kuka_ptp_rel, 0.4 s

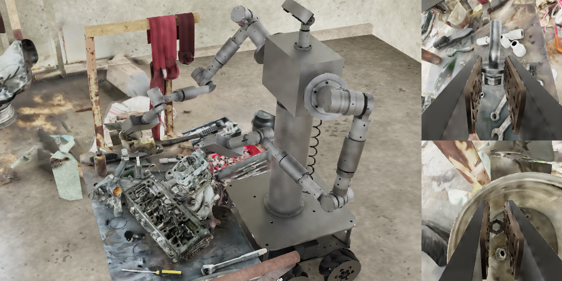R joints 131 -95 -99 -73 -21 95 99, 595 -392 100, 43 -59 -68, -90 -34 -28, 11. L joints 76 106 -39 -107 -1 52 32, 332 -57 156, 40 -71 -58, -82 1 -58, 16. Camera 869 1469 1317, -29 -77 -56, -94 35 0

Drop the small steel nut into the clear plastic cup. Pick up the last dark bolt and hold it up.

R: PTP_REL {A1 -0.16, A2 0.08, A3 -0.14, A4 0.00, A5 0.00, A6 -0.20, A7 -0.10}
R: GRIP(0.0)
L: PTP_REL {A1 0.11, A2 -0.03, A3 0.02, A4 0.31, A5 0.13, A6 -0.11, A7 -0.02}
L: GRIP(0.0)
